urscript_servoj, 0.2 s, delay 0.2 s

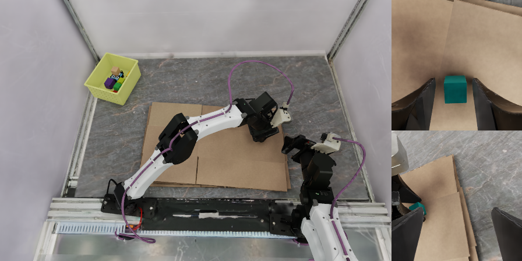R joints 2 34 7 13 3 23, 275 -288 117, 97 -1 -24, -10 -92 -38, 85. L joints -52 142 123 -39 13 18, 334 -170 40, 14 -54 -83, -96 -27 1, 45. Camera -166 -6 977, 46 10 -88, 13 -99 -4
servoj([0.0363, 0.5993, 0.1189, 0.2347, 0.0452, 0.4069]) # right
rq_move(0) # right
servoj([-0.9144, 2.4731, 2.1540, -0.6891, 0.2197, 0.3199]) # left
rq_move(120) # left

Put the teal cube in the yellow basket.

servoj([-0.9146, 2.4344, 2.1170, -0.6793, 0.2173, 0.3196]) # left
rq_move(117) # left
